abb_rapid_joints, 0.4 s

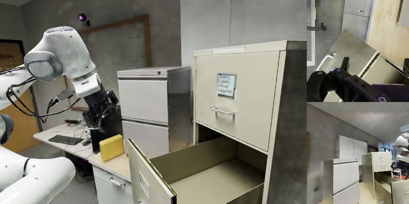R joints -75 -74 13 -141 34 78 22, 236 -95 518, 39 0 -92, 92 12 38, 83. Camera -165 -571 738, 80 55 -24, 56 -83 -5
MoveAbsJ [-75.5,-74.1,12.7,-141.2,34.2,78.4,22.1], vmax, fine, tool0;
g_MoveTo 82.8;

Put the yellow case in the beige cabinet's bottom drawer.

MoveAbsJ [-76.8,-70.6,30.3,-132.7,36.3,87.2,23.7], vmax, fine, tool0;
g_MoveTo 83.4;
